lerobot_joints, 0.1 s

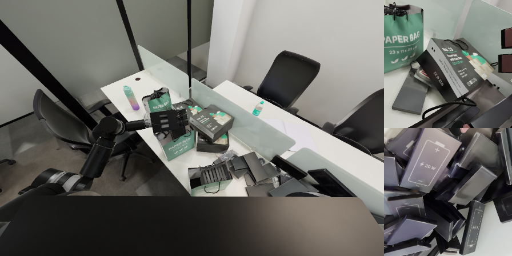R joints 20 -95 -77 -88 11 -67 -39, 46 -508 242, 59 9 -80, 41 -89 21, 96, tips -34 87 164, 14 190 211, 13 216 187, 13 235 156. L joints 47 80 114 76 87 57 106, 615 123 296, -13 -49 -86, -84 52 -16, 73, tips -31 -95 159, 3 -184 190, -21 -194 156, -19 -212 127. Torso joints 15. Base. Camera 113 1 947, 59 0 -81, 1 -100 0
{"right_j1.pos": 20.2, "right_j2.pos": -94.9, "right_j3.pos": -77.4, "right_j4.pos": -88.3, "right_j5.pos": 11.5, "right_j6.pos": -67.5, "right_j7.pos": -38.7, "right_grip.pos": 82, "right_thumb_x.pos": -33.8, "right_thumb_y.pos": 87.4, "right_thumb_z.pos": 164.1, "right_index_x.pos": 14.5, "right_index_y.pos": 190.3, "right_index_z.pos": 211.4, "right_middle_x.pos": 12.9, "right_middle_y.pos": 215.8, "right_middle_z.pos": 186.9, "right_ring_x.pos": 12.7, "right_ring_y.pos": 234.6, "right_ring_z.pos": 156.4, "left_j1.pos": 46.6, "left_j2.pos": 80.1, "left_j3.pos": 114.0, "left_j4.pos": 75.5, "left_j5.pos": 87.3, "left_j6.pos": 57.1, "left_j7.pos": 105.6, "left_grip.pos": 60, "left_thumb_x.pos": -31.1, "left_thumb_y.pos": -94.5, "left_thumb_z.pos": 159.5, "left_index_x.pos": 3.2, "left_index_y.pos": -184.5, "left_index_z.pos": 189.5, "left_middle_x.pos": -20.5, "left_middle_y.pos": -194.1, "left_middle_z.pos": 156.2, "left_ring_x.pos": -19.5, "left_ring_y.pos": -211.6, "left_ring_z.pos": 126.7, "t1.pos": 14.8, "forward.pos": 0.0, "left.pos": 0.0, "turn_left.pos": 0.0}

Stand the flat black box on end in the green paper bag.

{"right_j1.pos": 20.2, "right_j2.pos": -94.9, "right_j3.pos": -77.4, "right_j4.pos": -88.3, "right_j5.pos": 11.5, "right_j6.pos": -67.5, "right_j7.pos": -38.7, "right_grip.pos": 82, "right_thumb_x.pos": -33.9, "right_thumb_y.pos": 87.4, "right_thumb_z.pos": 164.0, "right_index_x.pos": 14.5, "right_index_y.pos": 190.3, "right_index_z.pos": 211.5, "right_middle_x.pos": 12.6, "right_middle_y.pos": 215.7, "right_middle_z.pos": 186.8, "right_ring_x.pos": 12.2, "right_ring_y.pos": 234.3, "right_ring_z.pos": 156.2, "left_j1.pos": 48.0, "left_j2.pos": 80.9, "left_j3.pos": 114.1, "left_j4.pos": 68.1, "left_j5.pos": 83.1, "left_j6.pos": 57.0, "left_j7.pos": 115.4, "left_grip.pos": 59, "left_thumb_x.pos": -30.9, "left_thumb_y.pos": -94.6, "left_thumb_z.pos": 159.6, "left_index_x.pos": 3.3, "left_index_y.pos": -184.8, "left_index_z.pos": 189.8, "left_middle_x.pos": -20.6, "left_middle_y.pos": -194.0, "left_middle_z.pos": 156.2, "left_ring_x.pos": -20.2, "left_ring_y.pos": -210.8, "left_ring_z.pos": 126.3, "t1.pos": 14.8, "forward.pos": 0.0, "left.pos": 0.0, "turn_left.pos": 0.0}
